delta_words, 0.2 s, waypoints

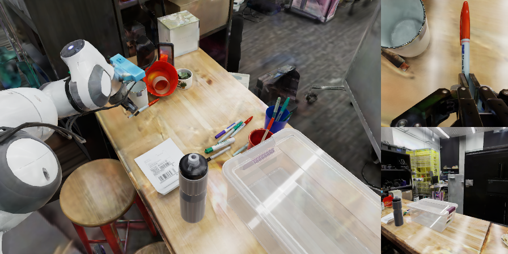R -196 697 725, 30 91 28, 69 0 -72, 9. Camera 772, 0 73 68, 100 0 0

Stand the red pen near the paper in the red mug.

R left 1 away 6 tipaway 1 ccw 1 close 9
